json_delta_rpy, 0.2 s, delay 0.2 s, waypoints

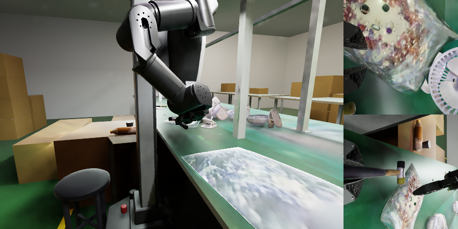R -15 -58 68, 0 87 -49, 100 0 0, 21. L 58 176 64, 33 -40 -85, -24 -91 34, 29. Camera -282 -860 264, 26 95 -18, 96 -26 -1

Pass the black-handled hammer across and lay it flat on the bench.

{"right": {"position": {"x": 0.3, "y": 0.1, "z": 0.2}, "rotation": {"roll": -0.2, "pitch": 0.0, "yaw": -0.4}, "grip": 0.00}, "left": {"position": {"x": -12.1, "y": -19.7, "z": 6.6}, "rotation": {"roll": -6.0, "pitch": 7.3, "yaw": 6.1}, "grip": 0.32}}
